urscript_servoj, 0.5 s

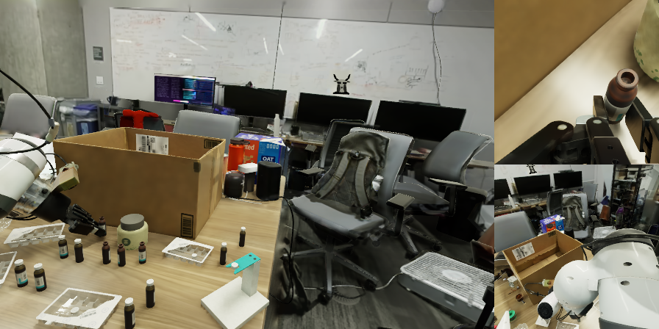R joints 66 56 -36 -113 -49 157 -48, 572 219 32, 53 -48 -70, -67 -74 0, 17. Camera 27 -302 449, 95 17 -27, 20 -97 9
servoj([1.1594, 0.9694, -0.6299, -1.9681, -0.8555, 2.7431, -0.8318])
rq_move(202)

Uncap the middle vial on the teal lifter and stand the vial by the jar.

servoj([1.1234, 1.0067, -0.6092, -1.9244, -0.8928, 2.7501, -0.8085])
rq_move(255)
